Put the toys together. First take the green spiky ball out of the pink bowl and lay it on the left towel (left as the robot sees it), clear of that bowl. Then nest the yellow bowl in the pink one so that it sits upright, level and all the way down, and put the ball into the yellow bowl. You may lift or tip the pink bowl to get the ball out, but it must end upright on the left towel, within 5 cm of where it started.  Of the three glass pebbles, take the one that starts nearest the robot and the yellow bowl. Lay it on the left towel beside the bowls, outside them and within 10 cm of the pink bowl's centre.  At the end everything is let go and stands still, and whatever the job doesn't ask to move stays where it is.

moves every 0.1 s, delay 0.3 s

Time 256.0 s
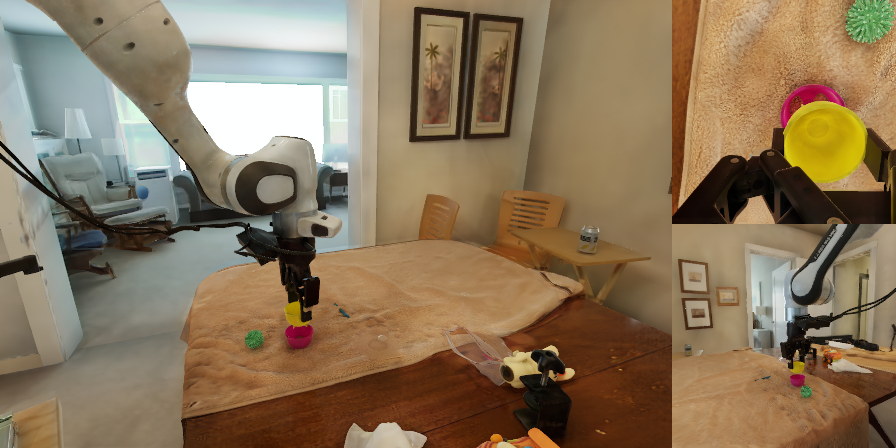C515 R482595400500600499448501586060e415460332

R499509500
R499516500
R499521500
R500520501
R502519502
R502516503
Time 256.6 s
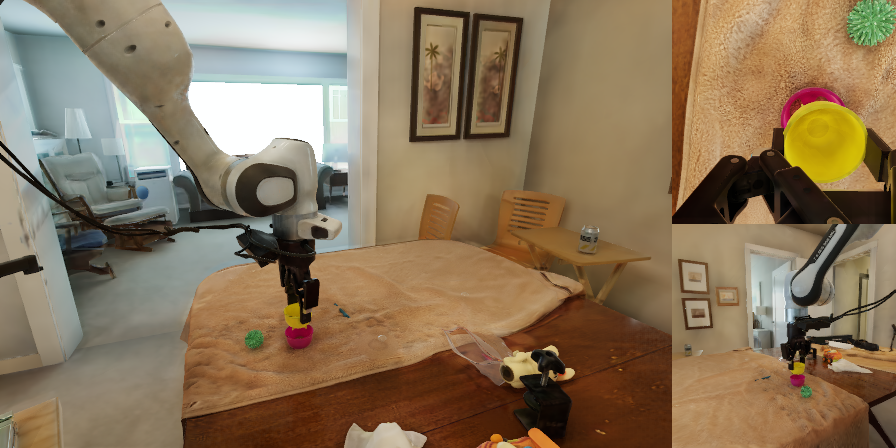C515 R481596399499600499448501585060e415460333

R502512504
R502511504
R502511504
R502510504
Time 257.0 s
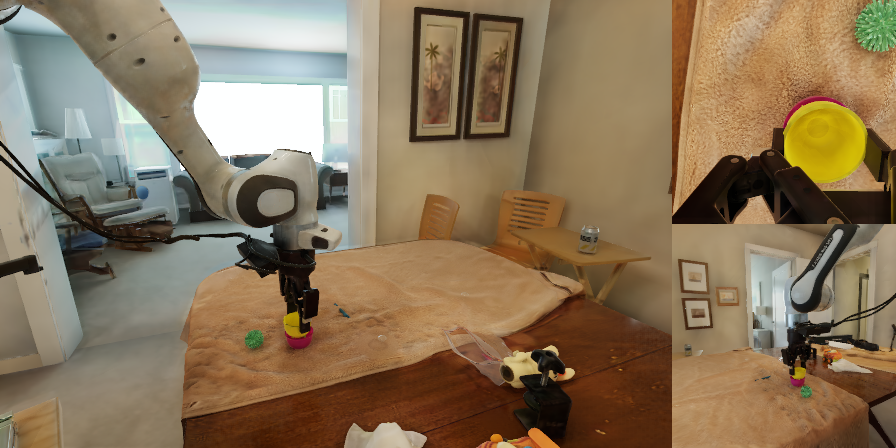C515 R481601399499600498448501585060e417462335

R501512504
R501513504
R501511504
R501508504
